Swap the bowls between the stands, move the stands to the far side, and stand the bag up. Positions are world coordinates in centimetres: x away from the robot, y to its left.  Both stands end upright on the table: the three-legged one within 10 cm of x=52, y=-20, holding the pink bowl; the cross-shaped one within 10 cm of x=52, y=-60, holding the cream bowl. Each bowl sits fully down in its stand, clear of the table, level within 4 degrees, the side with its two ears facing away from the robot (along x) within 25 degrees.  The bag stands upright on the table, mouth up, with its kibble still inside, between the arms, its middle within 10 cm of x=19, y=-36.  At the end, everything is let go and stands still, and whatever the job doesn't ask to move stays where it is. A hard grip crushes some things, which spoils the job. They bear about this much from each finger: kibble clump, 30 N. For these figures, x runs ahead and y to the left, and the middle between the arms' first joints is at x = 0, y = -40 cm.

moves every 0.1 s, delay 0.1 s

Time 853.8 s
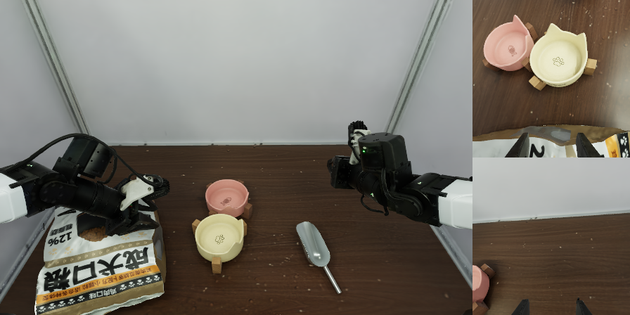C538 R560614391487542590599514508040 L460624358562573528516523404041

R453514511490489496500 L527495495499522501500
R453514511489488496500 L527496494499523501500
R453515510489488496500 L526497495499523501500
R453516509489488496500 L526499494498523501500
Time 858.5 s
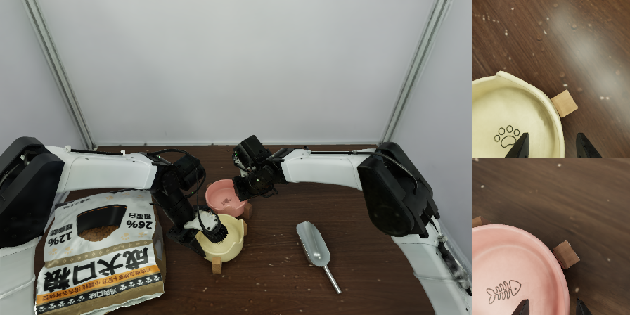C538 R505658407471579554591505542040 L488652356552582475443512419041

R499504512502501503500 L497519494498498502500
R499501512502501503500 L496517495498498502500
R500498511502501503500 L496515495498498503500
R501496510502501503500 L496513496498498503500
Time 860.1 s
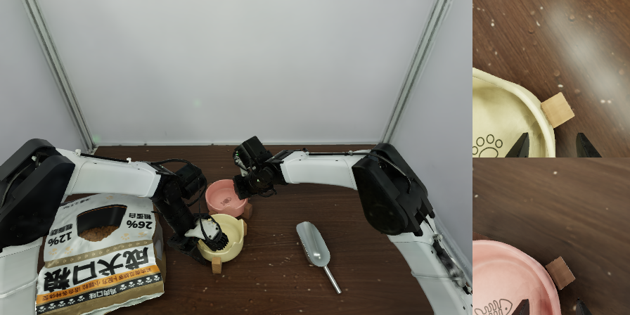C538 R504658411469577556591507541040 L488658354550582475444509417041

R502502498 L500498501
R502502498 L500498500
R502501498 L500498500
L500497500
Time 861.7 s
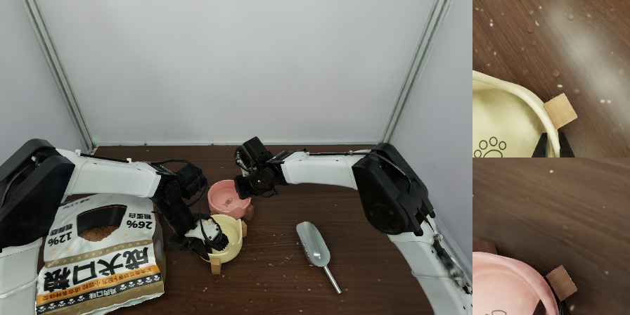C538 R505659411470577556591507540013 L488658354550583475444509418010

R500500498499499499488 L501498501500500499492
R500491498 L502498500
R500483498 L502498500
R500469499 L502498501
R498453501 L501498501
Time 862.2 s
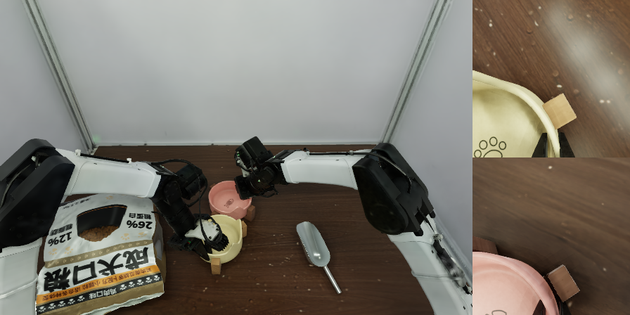C538 R507659410472579554592505540013 L488658353550583474443509418010

R495450503502500503490 L501499501
R494440504504498505490 L501499502
R494432505505497506490 L501499502
R493428506506497507490 L501499502
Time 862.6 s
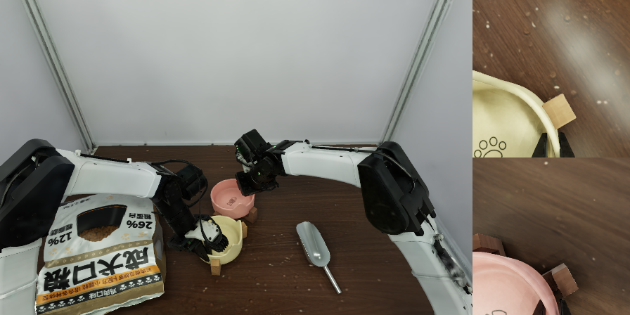C538 R508653408476583550591502541013 L488658353549583474443508418010

R497424507507493509490 L501499502
R503425505507490509490 L501499502
R516434502506486509490 L501492502
R528442502506484508490 L501485502
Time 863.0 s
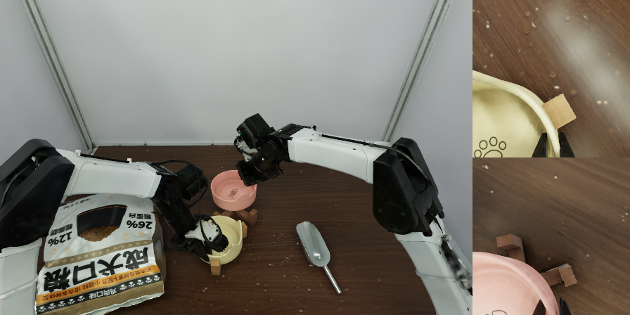C538 R509641407470583548587503549013 L488658353549583474443508418010

R525454503506486508490 L501483502
R527467500505485507490 L502473502
R525476498505482507490 L503463503
R528483494504479507490 L505455504
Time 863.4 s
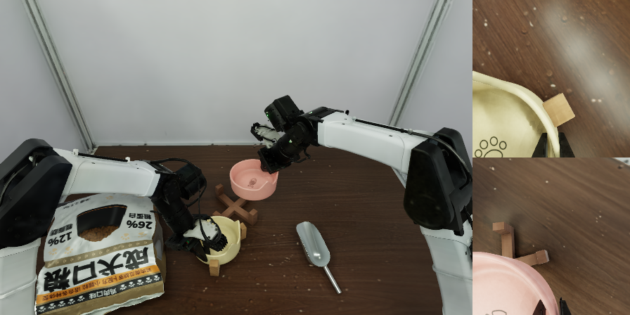C538 R523634406465583543582504558013 L487655352548583472444505417010

R528483495505478509490 L506446505502498498492
R528480500507478510490 L506442505500496498492
R521478502509481510490 L505448503499495499492
R518480501509481510490 L506454505496490501492
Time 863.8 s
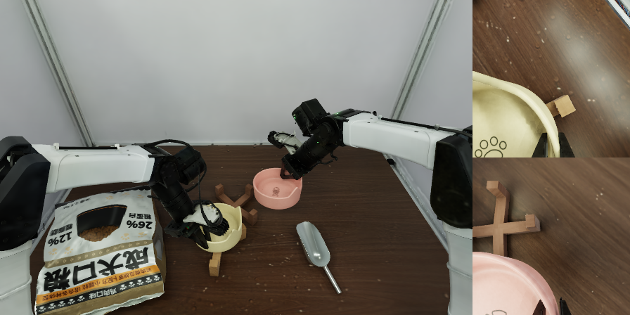C538 R538637402458584534570507571013 L488640355550583475447506415010

R517483499508480510490 L508460507493485502492
R517485498507480510490 L514466513490479503492
R516486497506481510490 L519470519489476503492
R516487497505483509490 L523481523488475503492
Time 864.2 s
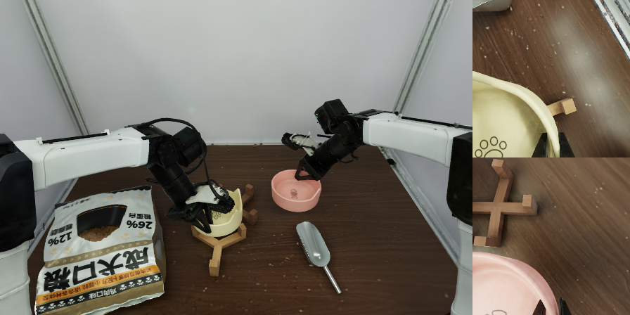C538 R546637401452583529560507580013 L491630358553582479461501408010

R513488494504484508490 L525493526486474505492
R508488493504486508490 L526504526485474505492
R506488492503487507490 L526507527485474505492
R505488492502489507490 L526507528487474505492
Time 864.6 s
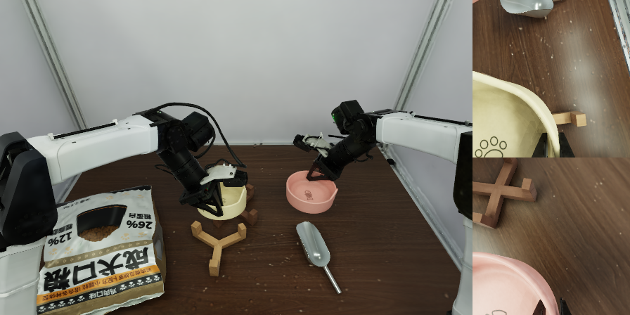C538 R552638400448582525550506586013 L497629366554582482486487402010

R505488494502491507490 L527506529488474504492
R503488495502493508490 L525509530489474504492
R502488495502495508490 L522514531489473505492
R500488495501496508490 L516521530491477505492
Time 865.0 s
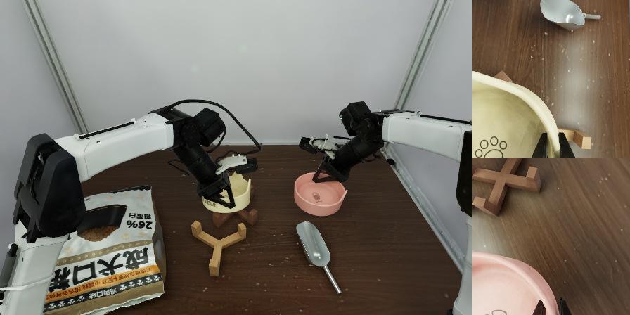C538 R556639399447582522545505589013 L502632374555582485511474404010

R499487495501497508490 L513524528493482504492
R497486497501497508490 L509523525496486503492
R495487497501498508490 L507516522500491501492
R495487497501498507490 L506512522503494500492
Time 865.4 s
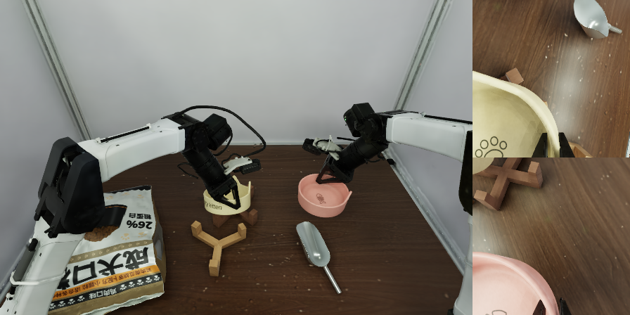C538 R558639398446581521543505590013 L503639378553583484528466410010

R494487497500499507490 L506508521505497499492
R495487497500499507490 L506509520505499499492
R495487497500499507490 L505511519505500499492
R495487498501499508490 L505512518505500499492
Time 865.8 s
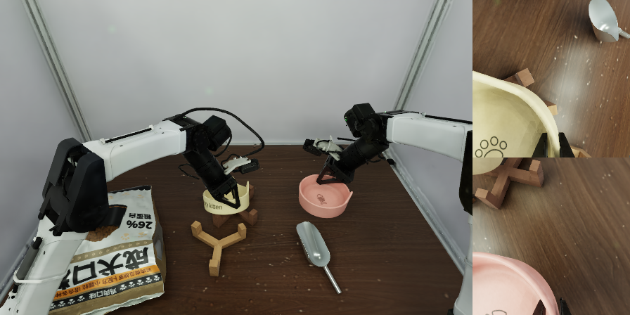C538 R558639398446582520543506590013 L503641381553583486530465411010

R495487498501499508490 L505511517505500499492
R495487498501499508490 L506510517506501499492
R494486499501499508490 L506509516506501499492
R494486499501499507490 L506506514506501499492
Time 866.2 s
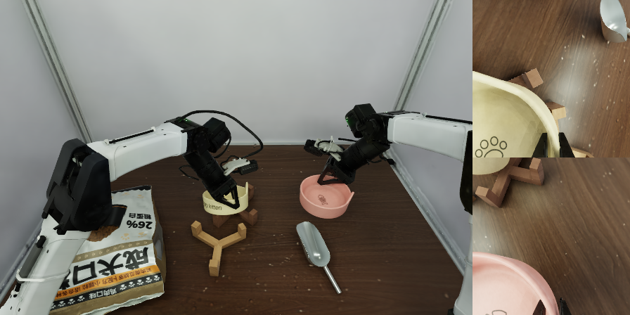C538 R559639398445581520543506590013 L503644383553583486531465412010

R494487499501499507490 L506504513506501499492
R495490500501499505490 L506502512506501499492
R496495500500500504490 L505502512506501499492
R498499501 L505502512506502499492
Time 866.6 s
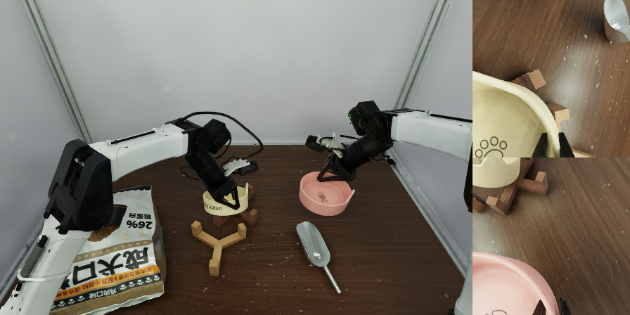C538 R557635397441578520541507591013 L503644383553583486531465412010

L505502510505502499492
R500502502 L503501508504502499492
R500502502 L501501504
R500502502
